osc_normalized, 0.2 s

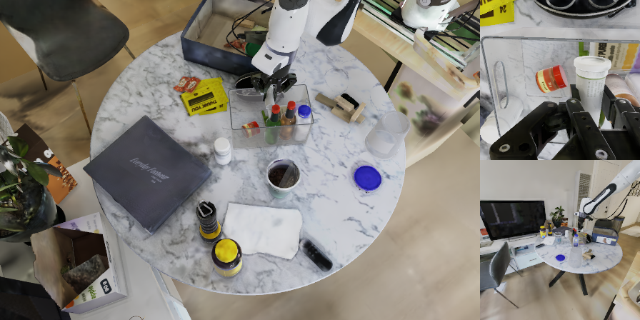R 669 -95 154, 13 -1 -99, -79 60 -11, 27. Camera 1200 360 1094, -30 -33 -89, -74 67 0

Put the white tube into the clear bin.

[-0.010, -0.004, -0.161, 0.007, 0.057, -0.002, 1.00]
